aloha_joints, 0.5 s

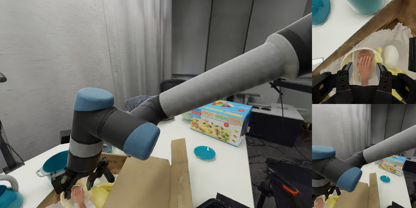R joints -166 -50 78 -137 -84 31, 733 344 97, 29 17 -94, -24 -94 -25, 44. Camera 394 445 444, 51 -79 -33, -84 -54 -2
[-2.900, -0.871, 1.360, -2.391, -1.473, 0.538, 0.52]

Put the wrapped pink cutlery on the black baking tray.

[-2.897, -0.853, 1.352, -2.402, -1.474, 0.541, 0.52]
